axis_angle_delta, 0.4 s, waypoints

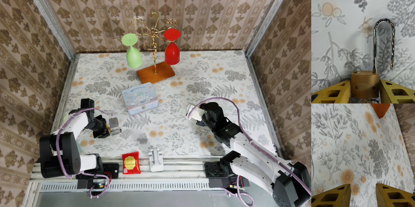R 266 -188 121, 79 21 -58, 62 -35 70, 25. L 201 284 16, 12 -26 -96, -94 -34 -2, 28. Camera -165 6 938, 49 2 -87, -1 -100 -3

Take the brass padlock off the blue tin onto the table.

right position: 0.0 0.0 0.0; rotation: 0.59 -0.76 -0.27 0.1; gripper: 2.6
left position: 0.0 0.0 0.0; gripper: 4.6
